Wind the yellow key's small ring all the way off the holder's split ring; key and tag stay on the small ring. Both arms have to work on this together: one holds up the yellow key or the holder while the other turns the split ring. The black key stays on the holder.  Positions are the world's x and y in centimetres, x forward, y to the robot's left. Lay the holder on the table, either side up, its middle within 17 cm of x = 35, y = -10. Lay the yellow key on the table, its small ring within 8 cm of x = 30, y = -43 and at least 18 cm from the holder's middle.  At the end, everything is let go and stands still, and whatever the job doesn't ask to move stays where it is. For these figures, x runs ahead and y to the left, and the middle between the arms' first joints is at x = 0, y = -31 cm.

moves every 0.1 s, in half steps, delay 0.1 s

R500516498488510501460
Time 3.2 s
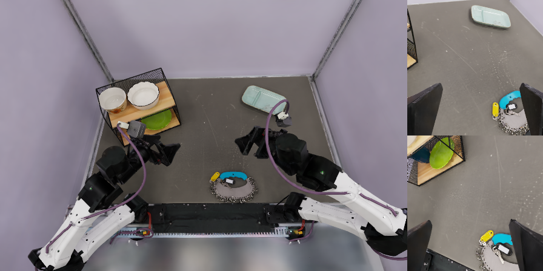C560 R535674343455537581582553521091 L468666339557514581580469448090

R500534496476520503460
R500548494464530504468
R502550494460536508495
R508540494461542510500
R510528497463544514500
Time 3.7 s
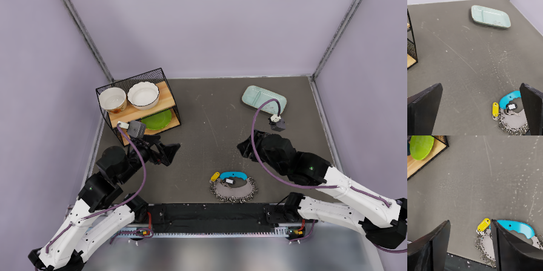C560 R534684341464553577585553503048 L468666339557514581580469448090

R510526497463546514500
R510526497463546514500
R508530496463546512500
R508532494461544512500
R506532492461544512500
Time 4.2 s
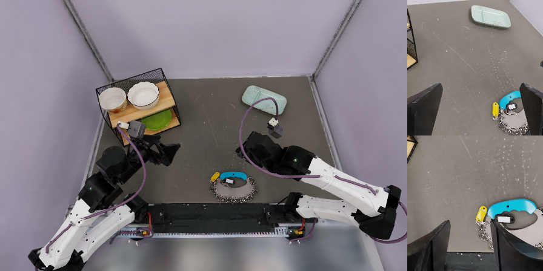C560 R534694340480571567581551470048 L468666339557514581580469448090

R504532492461544512500
R505532490459544512500
R503534490459542512500
R503534490459542512500
R501534488459542512500
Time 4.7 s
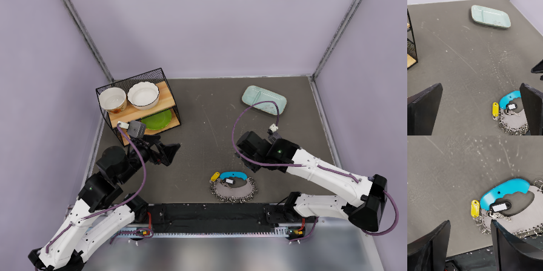C560 R534704338492586551569542441048 L468666339557514581580469448090

R499534488457542512500
R499534488457542512500
R497534488457540512500
R497534488457540512500
R497532486459538510500
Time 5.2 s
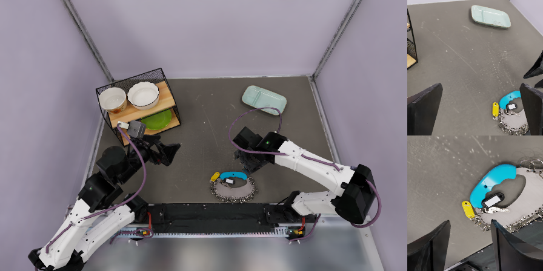C560 R534714336497596529551526418048 L468666339557514581580469448090

R497530488464534508500
R497524486468530506500
R501514488476522505500
R503510488480518503500
R505510488482516503500
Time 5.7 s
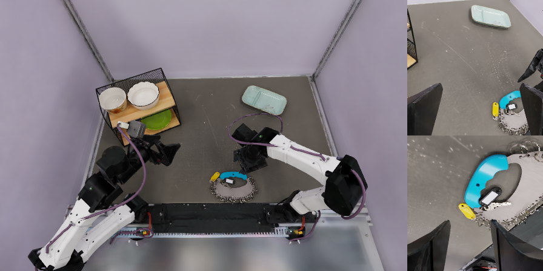C560 R532720335496599512535512407048 L468666339557514581580469448090

R507514488480518501500
R507518488478518501500
R509520488478518499500
R509518488480516499500
R509510488486512499500
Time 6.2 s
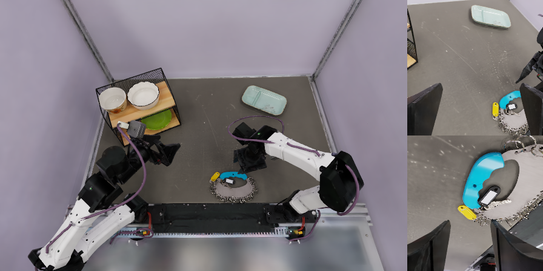C560 R532723335495600503527504404048 L468666339557514581580469448090

R509506488490508497500
R509504488492506498500
R511504491492506498500
R511504491492506498500
R511504491494504496500
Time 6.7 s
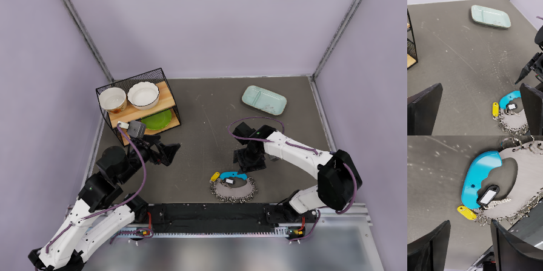C560 R532723335494600501525502403048 L468666339557514581580469448090

R511502491494502496500
R508502492
R506502494
R504502498
R500500500
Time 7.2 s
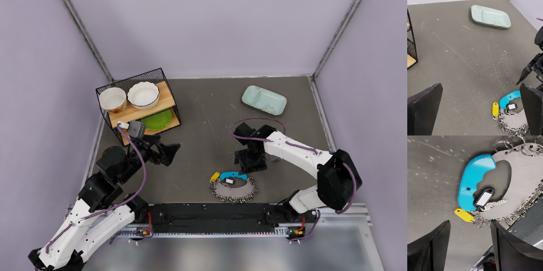C560 R533723334496600498524499403048 L468666339557514581580469448090

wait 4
R498526502
R498548502
R496564502
R492548508
R483534517510500507500
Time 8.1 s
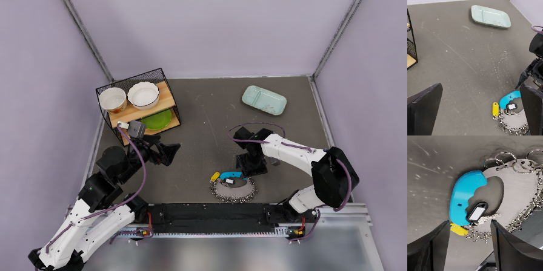C560 R535731331499600494524495403048 L468666339557514581580469448090

R481528519510500509500
R485530515508500506500
R487530513506500504500
R487524513508500506500
R487520513508500506500
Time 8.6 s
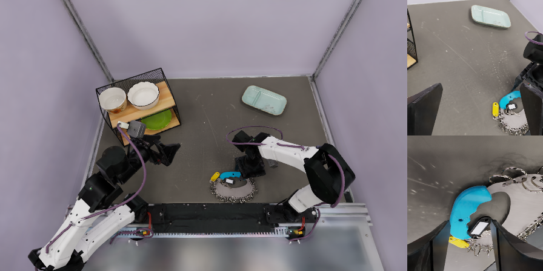C560 R534737332498600495524496403048 L468666339557514581580469448090

R487520511508500506500
R487520511506500504500
R489518511506500504500
R489512511506500504500
R489506509506500504500
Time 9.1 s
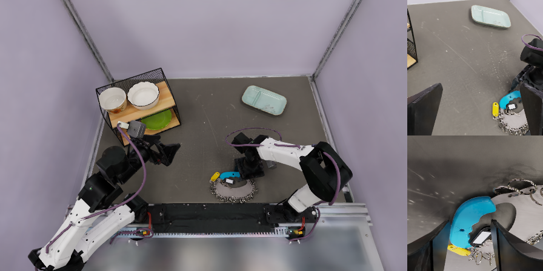C560 R534740332498600496524497403048 L468666339557514581580469448090

R489502509506500504500
R491502510
R494502508
R494502508
R494502506
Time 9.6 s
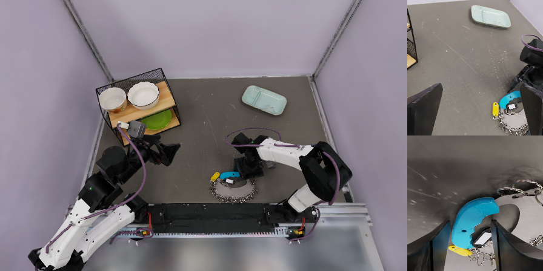C560 R533741333497600497524498403048 L468666339557514581580469448090

R496500504
hold
hold
hold
R500504500
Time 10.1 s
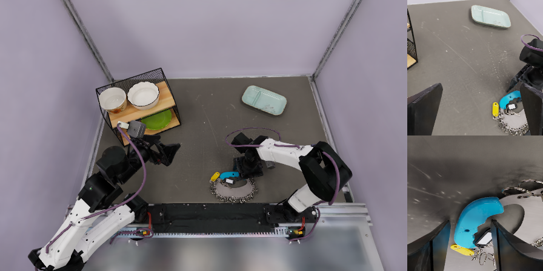C560 R533741334496600499524500403048 L468666339557514581580469448090

R500508500
R500512500
R500512500
R500512500
R500500500
R500500500
R500498500
R500496502
R500494504
R500492504
R500490504
R500490504
R500490504
R500488504
R500488504
R500488504
R500488504
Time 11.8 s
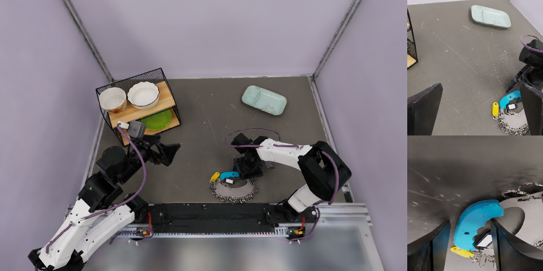C560 R533742333496600498523499403048 L468666339557514581580469448090

R500488504
R498490506
R498492504
R498494504
R498496502
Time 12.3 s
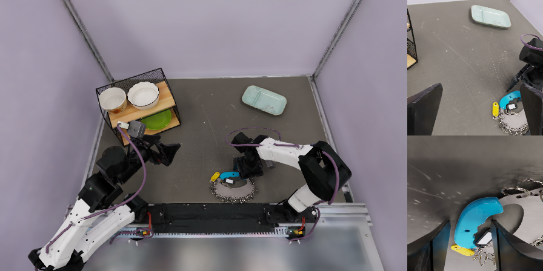C560 R533741334496600498523499403048 L468666339557514581580469448090

R498496502
hold
hold
hold
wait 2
R500502500502500502460
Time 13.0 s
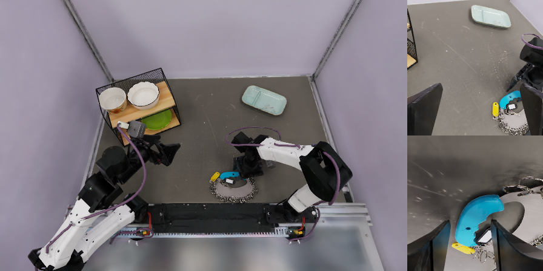C560 R533740334496600498523499403048 L468666339557514581580469448090

R500502500502500502460
R500502500502500500463
R500504500500500500491
R502506498
R502506500
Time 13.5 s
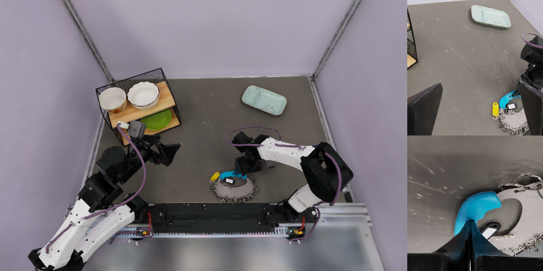C560 R533739334495600499523500403000 L468666339557514581580469448090

R502506500
R502506498
R502506498
R502506496
R504506496
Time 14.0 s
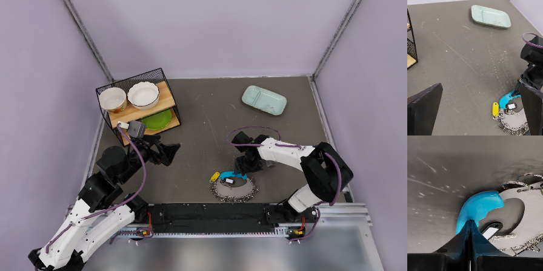C560 R532739334494600499523501403000 L468666339557514581580469448090

R504506494
R504506496
R502504496
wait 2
R502500500498500498540
R506498500498502498540
R510498501498502498533
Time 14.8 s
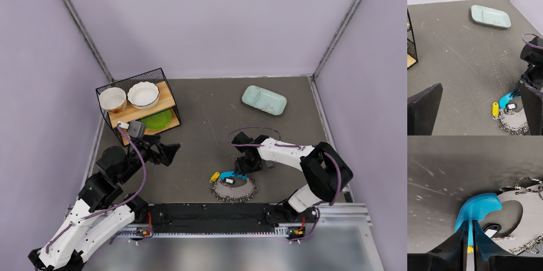C560 R533740334494600499523500403022 L468666339557514581580469448090

R516498497
R514498497
R512500495
R510502493
R510506493
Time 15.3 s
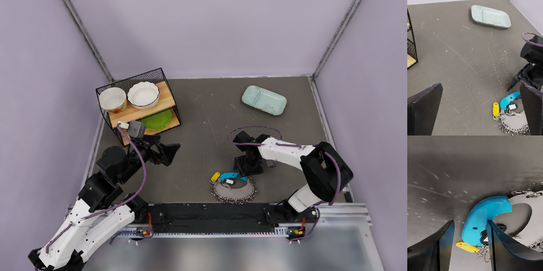C560 R533740335494600499522500403039 L468666339557514581580469448090

R510510493
R510512493
R510516493
R500500500500500500500
hold
hold
hold
hold
R500498500
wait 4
R500490500500498498500
R500482500498498494500
R504482496498498494507
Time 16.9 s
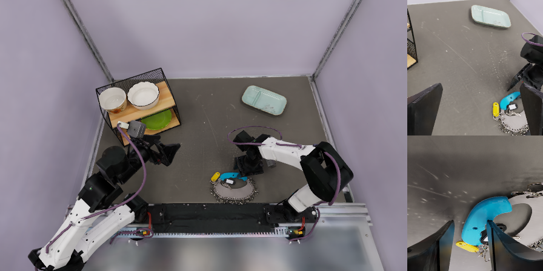C560 R533740335493600499522500402039 L468666339557514581580469448090

R509482490500498496507
R511484491502498496505
R506484492
R506488494
R506492494
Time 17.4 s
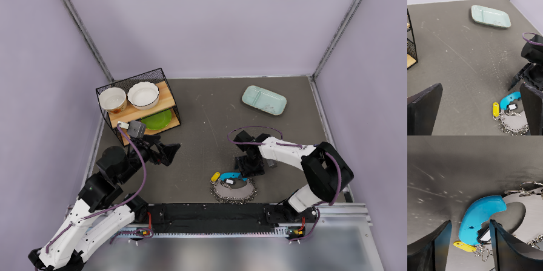C560 R534739334495600497522498403046 L468666339557514581580469448090

R506494496
R506494496
R504492498
R504492498
R502490498
R502490498
R502490498
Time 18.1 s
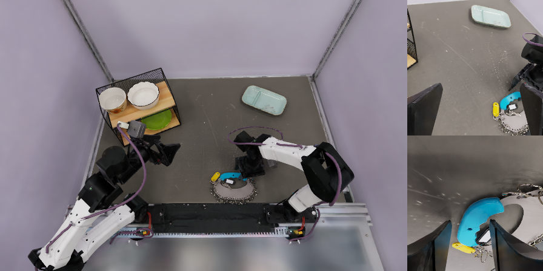C560 R535739334496600497522498403046 L468666339557514581580469448090

R502492498
R502496496
R502500494
hold
hold
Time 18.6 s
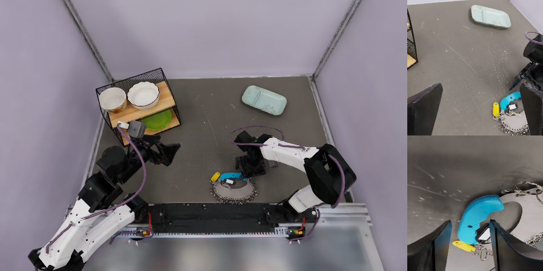C560 R535738334496600499523500403046 L468666339557514581580469448090

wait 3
R502504500
R506506498
R504510500
R502510504
R496510508
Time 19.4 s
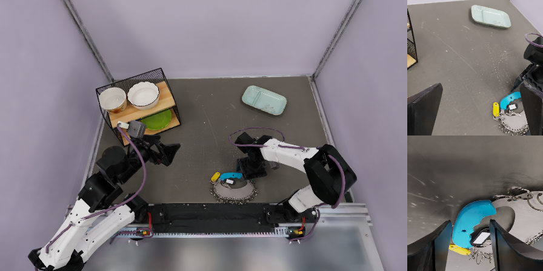C560 R536739332497600497523498403046 L468666339557514581580469448090

R493512512
R493514512
R493514514
R493516512
R493516512
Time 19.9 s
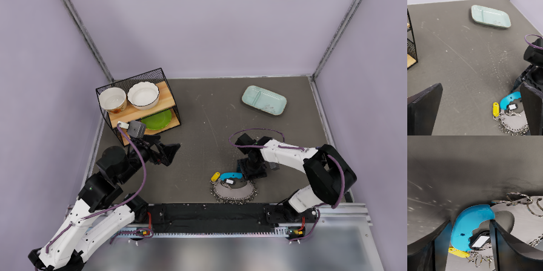C560 R536741332497600498523499403046 L468666339557514581580469448090

R495518510
R495520510
R495520510
R495520510
R495518510
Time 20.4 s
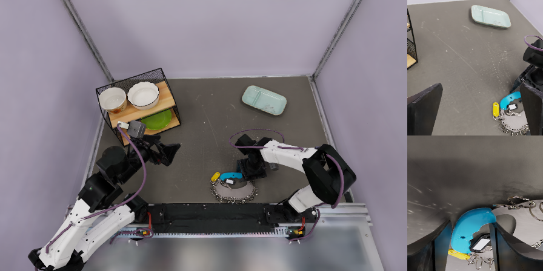C560 R536742332496600498523499403046 L468666339557514581580469448090

R496516508
R498518508
R498518508
R498518508
R498518506
R500500500
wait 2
R500500504
R494500508502502502492
R489498511502502504492
R487498511502500504494
R487498511502500504490
R487498511502500504490
R487498511502502504490
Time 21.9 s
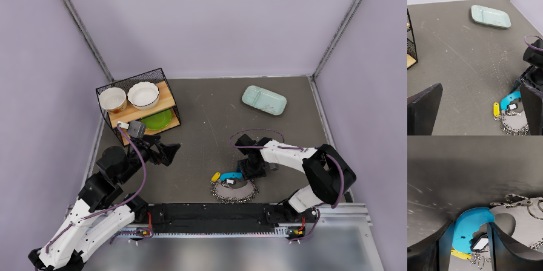C560 R536742332496600498523499403040 L468666339557514581580469448090

R489498509
R489498509
R492498508
R492500508
R494500506500498500504
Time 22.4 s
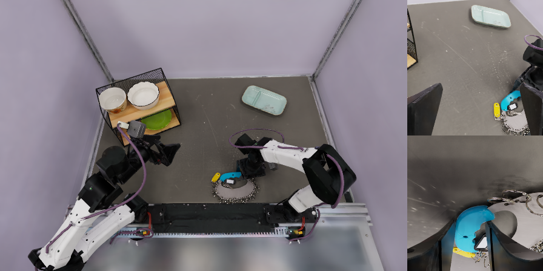C560 R536741333495600499522500402036 L468666339557514581580469448090

R496500502
hold
hold
hold
R500500500500500500490
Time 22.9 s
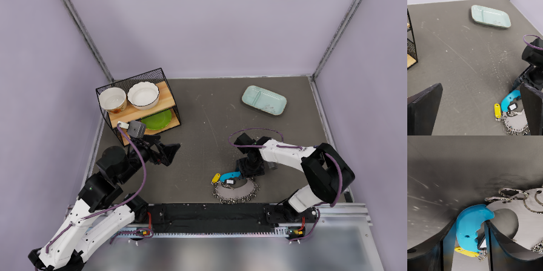C560 R535741333495600499522500402034 L468666339557514581580469448090

hold
hold
hold
hold
hold
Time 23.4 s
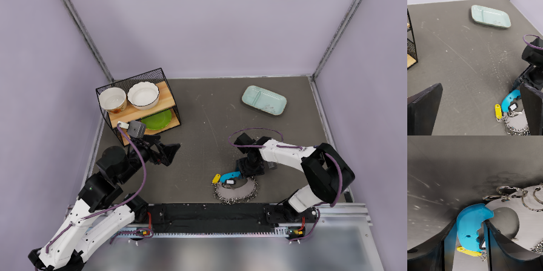C560 R535741334495600499522500402033 L468666339557514581580469448090

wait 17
R502500498498500500468
R502500498498498498514
R502500498496496498506
R496500498496496498506
R490496503
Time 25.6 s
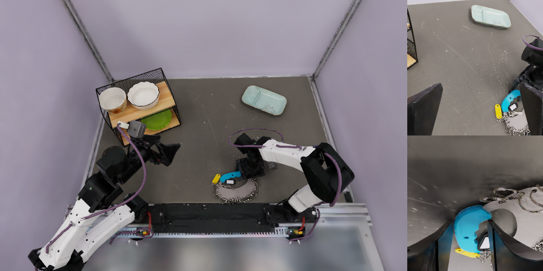C560 R535742333496600498523499403040 L468666339557514581580469448090

R486498501
R484498503
R484498503502498502495
R486498503502500502495
R490498503
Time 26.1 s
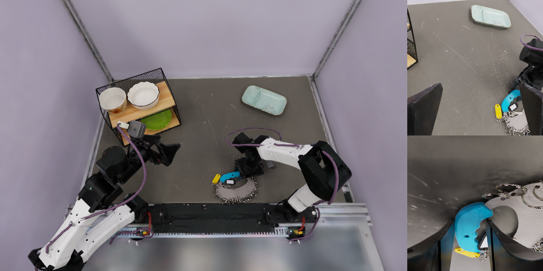C560 R534742333497600497524498403036 L468666339557514581580469448090

R490498501
R490498501
R490498501
R490498501
R492498502
R494498502
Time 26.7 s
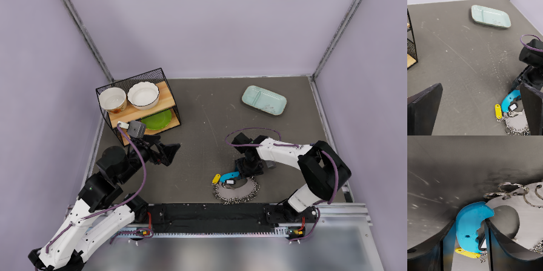C560 R534742333497600497524498403034 L468666339557514581580469448090

R494498504
R496500504
R496500502
R496498502
R498498502
R498500502
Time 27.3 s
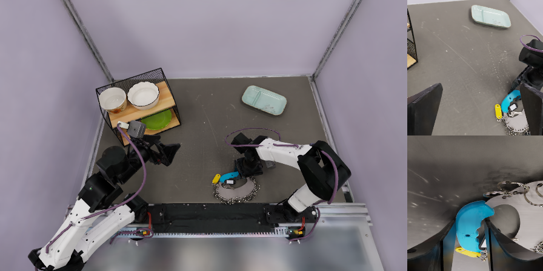C560 R533742333497600498524498403034 L468666339557514581580469448090

hold
hold
hold
R502500502500500500466
R502500502500500500466
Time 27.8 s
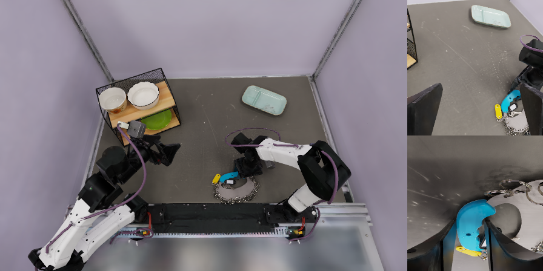C560 R533741334496600498523499403032 L468666339557514581580469448090

R504500498500498498470
R504502498500498498472
R506502498500498498472
R504502498500498498472
R504502498
R504500498
R504500496
R504500496
R502500496
R502500496
R502500496
R502500496
R502500496
R502500496
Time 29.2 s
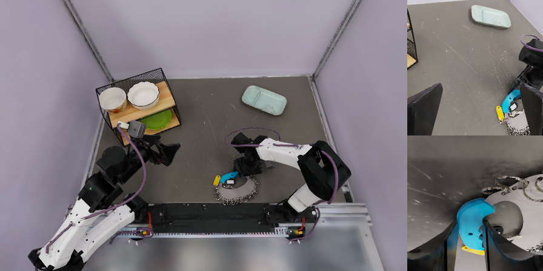C560 R533741334496600498524499403029 L468666339557514581580469448090

hold
hold
hold
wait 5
R502472504 L516514505506508504460
R502446508 L532526508513514511460
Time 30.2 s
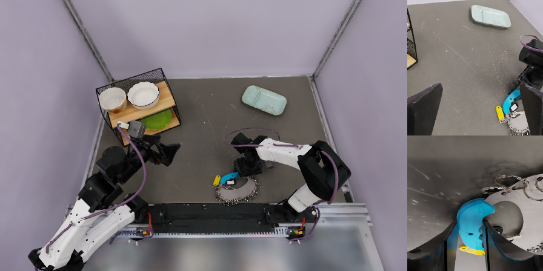C560 R533741333496600498525499403029 L468666339557514581580470448085

R499426522500496500490 L545540513519522515460
R496414536502490502490 L553540513523526517471
R495426560502474502490 L555532515527528516476
R502444572502462500490 L557524513531530514488
R505462582500450498490 L559520511533530512500
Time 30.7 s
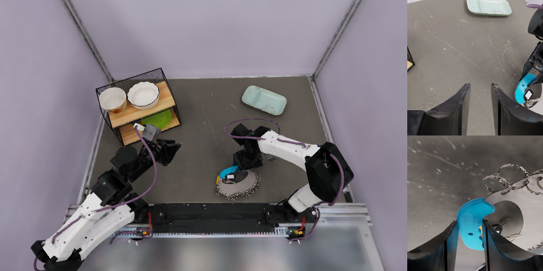C560 R532730338496600499530500404029 L474677342564516575577481439025

R505474582498442498490 L562518509533532512500
R505474582498438498490 L563522511529534512500
R505470584500438498490 L565528514523534511500
R505468582500438498490 L567540516515536511500
R508470581500438498490 L569546514510536509500
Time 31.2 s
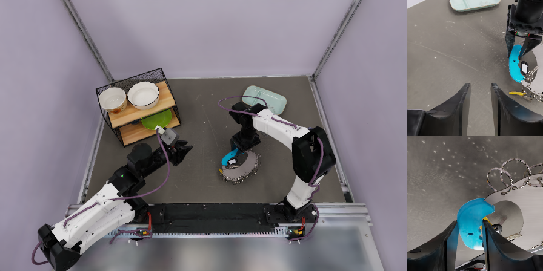C560 R531724355498600498556500417029 L485686345574517565567496425025

R511480557500452498490 L552528507510528503500
R513480555498454498490 L550526507508528502500
R515478557498452496490 L550526509508528502500
R511480555500462498490 L543516510508524500500
R513482559502462498490 L543524512504524502500
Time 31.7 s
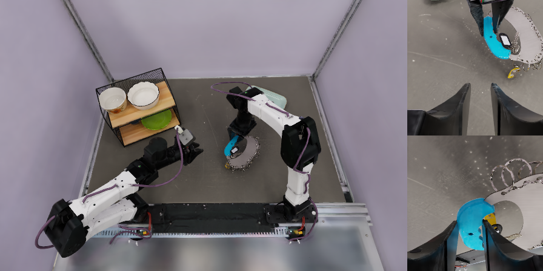C560 R530720367499600498577500437029 L495699347582526552554498416025

R517484549498462496490 L541516510506524500500
R515482555498462498490 L541506514508524496500
R514488543500472498490 L533496514508518496500
R518492531498476498490 L529482516510516495500
R517490525498478498490 L529474516512514493500
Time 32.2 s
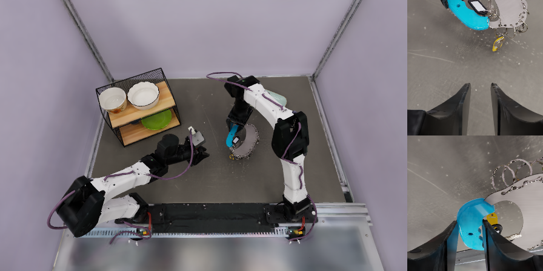C560 R530717376499600499588500453029 L501710348585535541544497410025

R512488533500480498490 L529480516510514493500
R512492535500482498490 L525488513508512494500
R514496529500486498490 L521486511506512494500
R515496527500486498490 L521480511508510494500
R517496525500488498490 L521480513508510494500
